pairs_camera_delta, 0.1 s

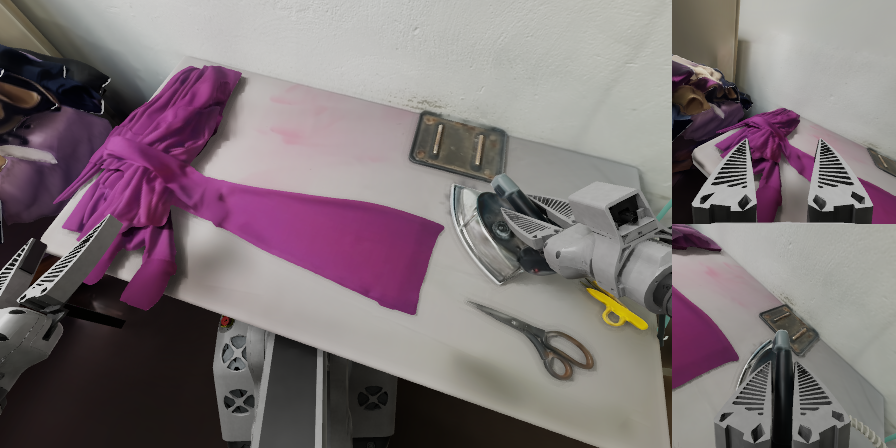R 328 -28 503, -7 -38 92, 85 -50 -14, 37. L -348 17 373, -4 -72 69, 95 -24 -20, 119. Base. Camera 552, 2 -39 -92

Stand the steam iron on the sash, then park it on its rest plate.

R: position x=+0 y=+0 z=+0 rotation rx=+0.0 ry=-0.1 rz=+0.1 grip=-37 | L: position x=+0 y=+0 z=+0 | base forward=+0 left=+0 turn_left=+0.0
